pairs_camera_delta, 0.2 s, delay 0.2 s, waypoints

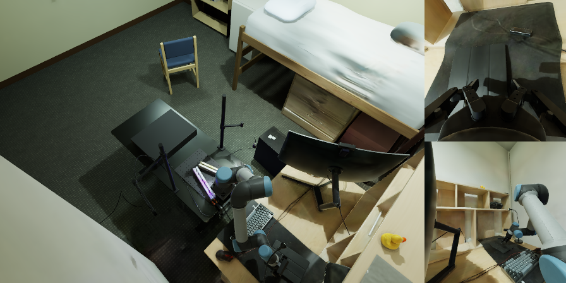R 463 837 1638, 53 63 56, -59 75 -29, 78. Camera 1871, 0 -56 -83

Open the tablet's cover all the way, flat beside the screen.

position x=+2 y=+6 z=+6 rotation rx=+0.7 ry=+0.2 rz=+0.1 grip=+1
